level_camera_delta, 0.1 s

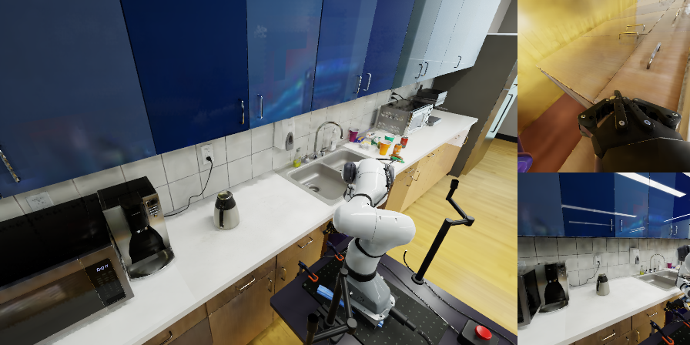R 422 1141 1148, -79 62 1, -61 -77 -19, 0. Camera 994, 0 52 86, 100 0 0

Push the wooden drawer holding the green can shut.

R490502517500504504501
